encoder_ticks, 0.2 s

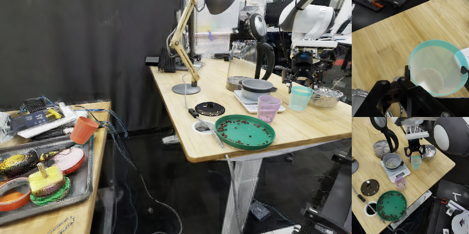R joints -36 43 -10 -90 17 88 7, 391 -305 69, -36 61 -71, 86 51 0, 72. Camera 206 525 350, 65 -59 -49, -67 -74 -1
1642,2535,1932,1023,2242,3045,2124,72

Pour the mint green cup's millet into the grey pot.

1641,2539,1933,1030,2239,3041,2128,60
